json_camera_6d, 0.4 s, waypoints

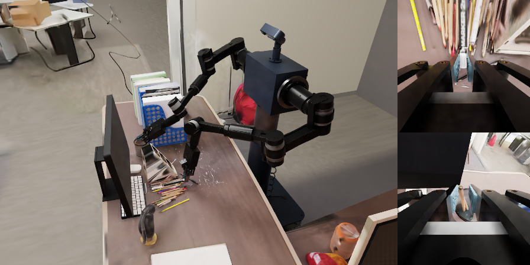R -357 43 1760, -78 41 48, 0 -75 66, 20. L -70 247 1588, -20 85 49, -41 -53 74, 13. Camera 1154, 0 -83 -56
{"right": {"position": [-0.357, 0.043, 1.760], "rotation": [-0.629, -0.513, -0.584, 0.003, -0.753, 0.658], "gripper": 0.020}, "left": {"position": [-0.070, 0.247, 1.588], "rotation": [-0.888, 0.052, -0.458, -0.413, -0.527, 0.742], "gripper": 0.013}}

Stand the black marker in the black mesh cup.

{"right": {"position": [-0.336, 0.018, 1.735], "rotation": [-0.628, -0.509, -0.588, -0.003, -0.754, 0.656], "gripper": 0.038}, "left": {"position": [-0.035, 0.219, 1.583], "rotation": [-0.605, -0.084, -0.792, -0.646, -0.530, 0.550], "gripper": 0.008}}
